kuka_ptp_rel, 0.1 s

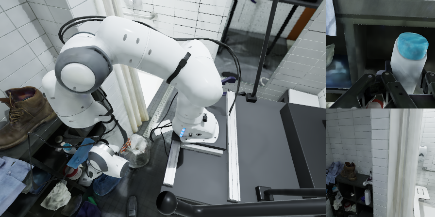R joints 19 61 15 -123 -144 93 -10, 547 206 211, 97 -14 -22, -13 -99 2, 38. Camera 14 428 997, 14 -59 -80, -97 -23 0

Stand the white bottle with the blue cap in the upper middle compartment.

PTP_REL {A1 0.23, A2 1.19, A3 -0.33, A4 1.78, A5 -0.27, A6 0.22, A7 -0.18}
GRIP(0.3)
